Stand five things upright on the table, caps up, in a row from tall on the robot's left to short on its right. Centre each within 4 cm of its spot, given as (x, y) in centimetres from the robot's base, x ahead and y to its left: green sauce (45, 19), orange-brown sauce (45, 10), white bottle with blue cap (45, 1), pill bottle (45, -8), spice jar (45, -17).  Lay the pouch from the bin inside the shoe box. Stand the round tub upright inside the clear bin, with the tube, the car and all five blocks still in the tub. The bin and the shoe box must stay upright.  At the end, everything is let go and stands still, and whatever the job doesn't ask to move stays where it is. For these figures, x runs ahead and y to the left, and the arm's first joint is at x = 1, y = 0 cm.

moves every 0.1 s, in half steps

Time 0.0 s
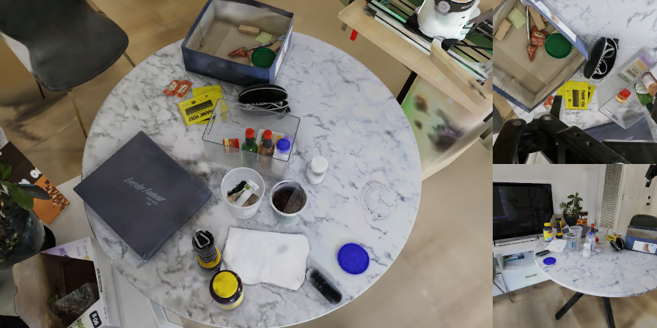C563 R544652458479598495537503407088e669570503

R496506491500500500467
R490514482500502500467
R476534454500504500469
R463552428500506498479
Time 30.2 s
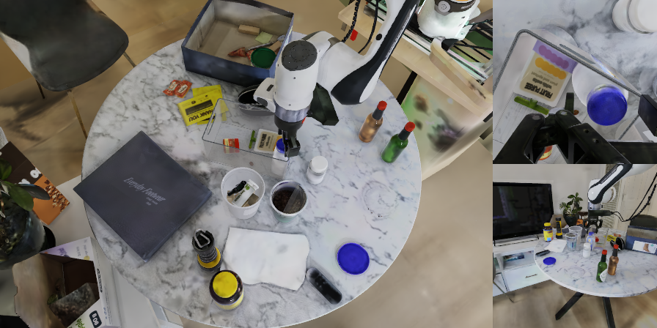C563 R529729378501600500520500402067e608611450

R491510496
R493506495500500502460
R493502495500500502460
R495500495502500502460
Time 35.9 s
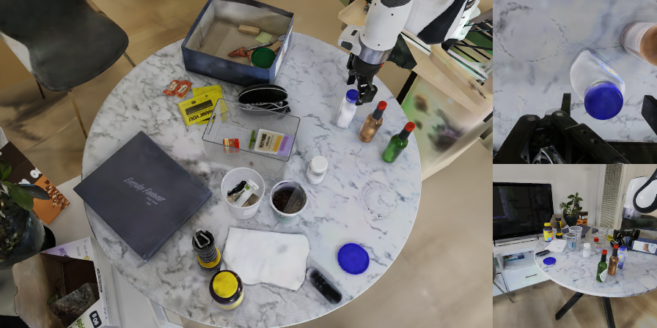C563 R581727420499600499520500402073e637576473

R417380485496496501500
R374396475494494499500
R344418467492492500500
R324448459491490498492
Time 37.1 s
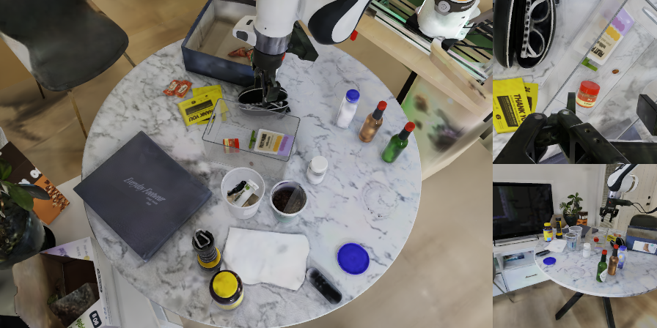C563 R510712404491599487530490405064e610597465

R350584445489488496500
R390590453491490496500
R420590461491492496500
R451570471493492495500
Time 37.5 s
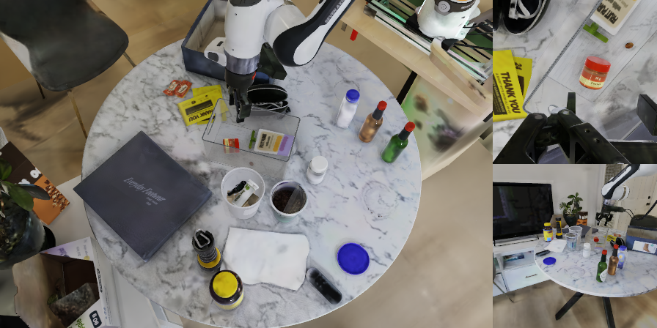C563 R494725400491598484531488406064e598615462

R471548477493492495500
R482522483493494495500
R489504486495494495500
R494496489495494495500
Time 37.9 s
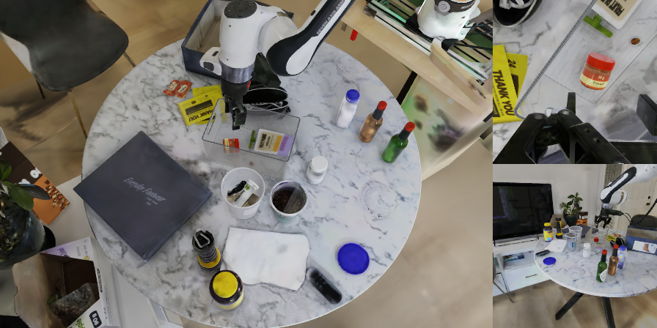C563 R492730399491598484532487406064e595621460

R496494491495494495500
R499496494495494495500
R501500496497494495500
R499500496497496495500
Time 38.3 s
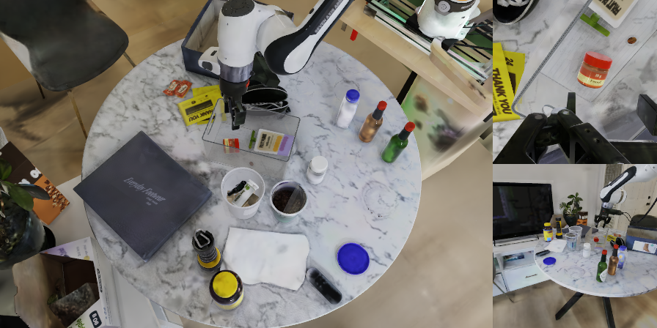C563 R492729398492598482533486407064e595621461

hold
hold
hold
hold
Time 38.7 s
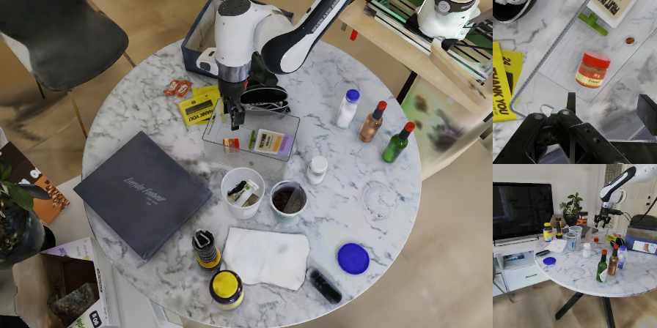C563 R491730397494598481534484407064e595623461

hold
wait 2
R500508500
R499518496500498500500
R496532493
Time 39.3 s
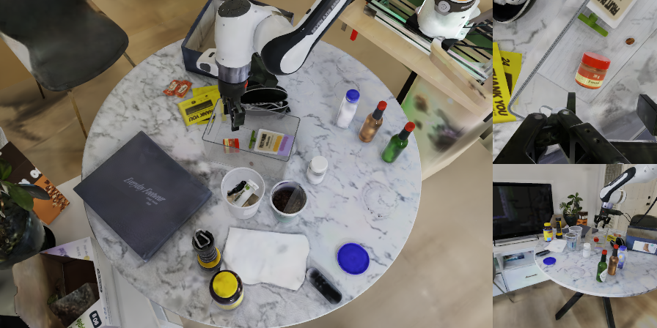C563 R492731397495598481534484407064e594624461

R491544488
R489550486
R487554484500498502500
R487554484
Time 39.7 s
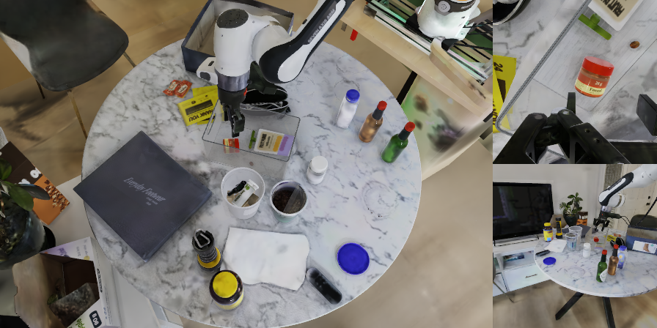C563 R491738396496598481534483408064e593629460

R487552484
R487552484
R487550484
R486550482
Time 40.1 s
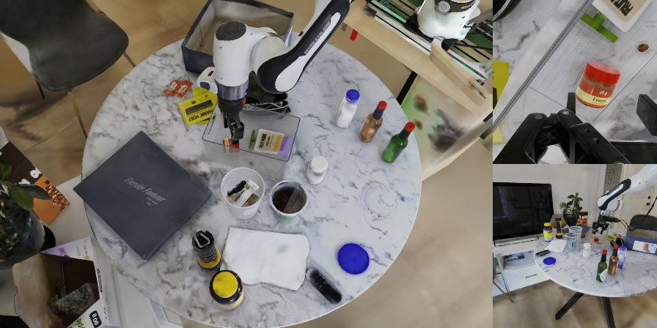C563 R491745395497598481535483408064e592636459

R486550482
R487552484
R488552484
R489552486
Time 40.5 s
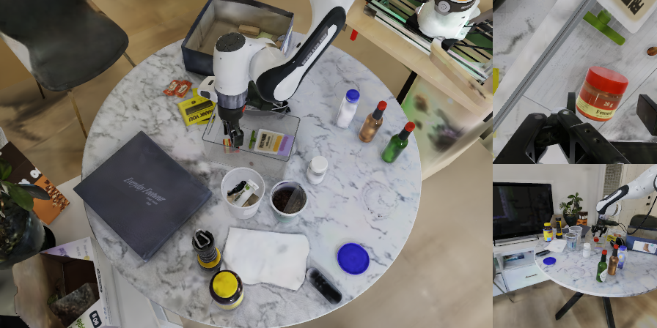C563 R491753393497598481535483408064e591644458

R491552486
R491542488
R492532489501500506500
R490518492501500506500
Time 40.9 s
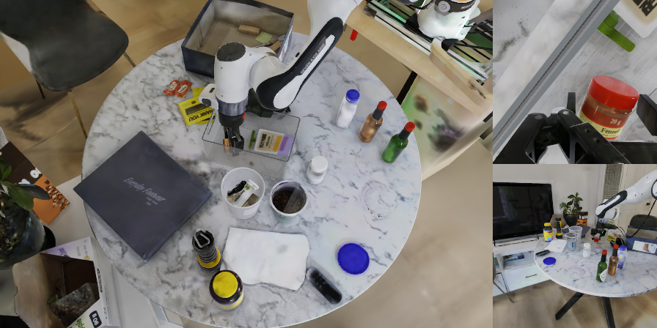C563 R491759392497598481535483408064e591650457

R491508494501500506500
R491502494501500506500
R493500495
R493502495
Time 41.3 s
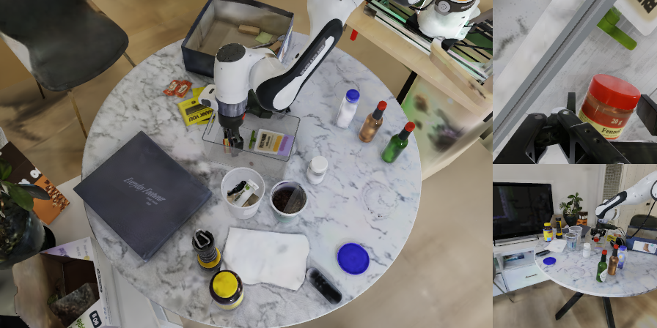C563 R490759392496598480535483408064e591651457

R495502495
R495502497
R494504499
R495504503
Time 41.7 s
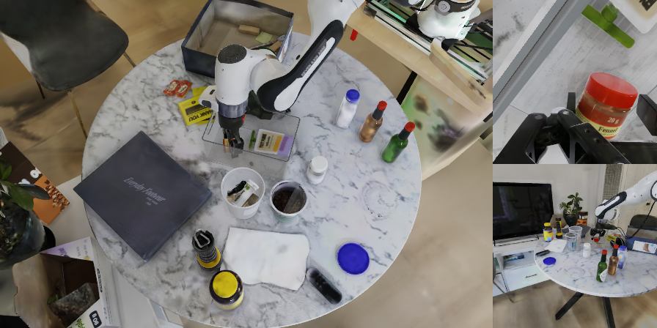C563 R490759391495598480536483408064e591651457

R496502503
R496500503
hold
hold
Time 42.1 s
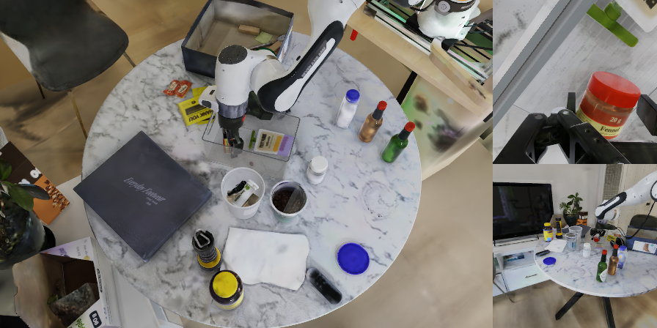C563 R490760391494598481536484408064e591652457

hold
hold
hold
R502500502500500500460
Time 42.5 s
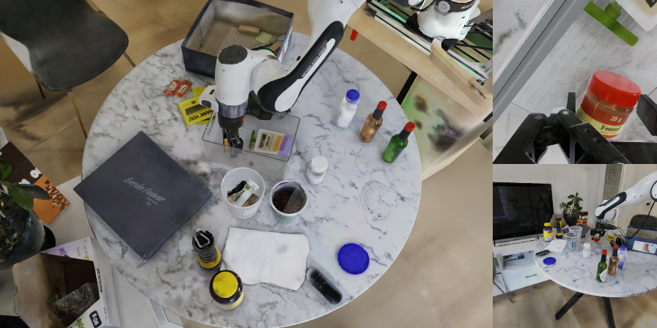C563 R489760392494598481536484408064e591652457

R502500502500500500460
R502500502500500500460
R502500500500500500460
R503488504500500500460
